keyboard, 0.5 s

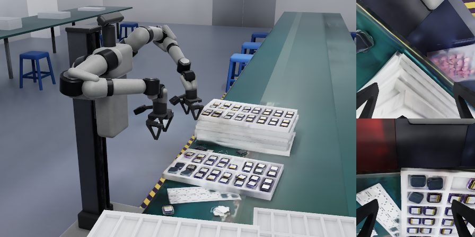R -72 643 1591, 0 100 0, 35 0 94, 89. L 65 692 1947, 2 100 2, -44 0 90, 89. Camera 828, 0 34 94, 100 0 0

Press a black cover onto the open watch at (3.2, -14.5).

R> a37 r50 s68
